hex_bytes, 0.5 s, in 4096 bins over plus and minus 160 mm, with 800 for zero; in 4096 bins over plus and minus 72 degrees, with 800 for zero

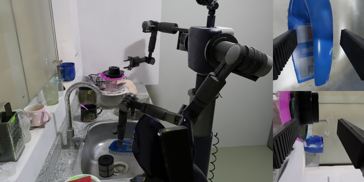R -93 401 1729, -53 -5 -85, 3 -100 4, 50. L -98 768 1157, -10 91 39, 11 -38 92, 57. Camera 839, 0 34 94, 100 0 0

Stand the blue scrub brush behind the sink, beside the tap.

8008008008008008004D38008008008008008008A8
